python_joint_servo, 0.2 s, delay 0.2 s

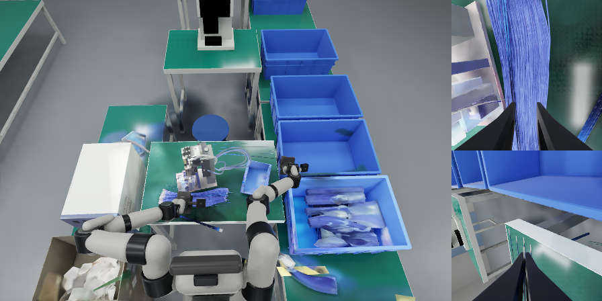R joints -45 -13 94 -55 18 47 7, 599 -393 67, 79 -6 -60, -60 9 -80, 1. L joints -50 65 -82 -130 -2 40 -19, 362 115 85, 39 -26 -88, -91 5 -41, 20. Camera -90 -46 1288, 53 -2 -85, -3 -100 0
right.servo_j([-0.793, -0.234, 1.643, -0.955, 0.311, 0.815, 0.119])
right.gripper.move(0.001)
left.servo_j([-0.866, 1.141, -1.429, -2.270, -0.033, 0.696, -0.323])
left.gripper.move(0.020)

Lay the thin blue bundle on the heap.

right.gripper.move(0.000)
left.servo_j([-1.041, 1.093, -1.526, -2.272, -0.097, 0.765, -0.696])
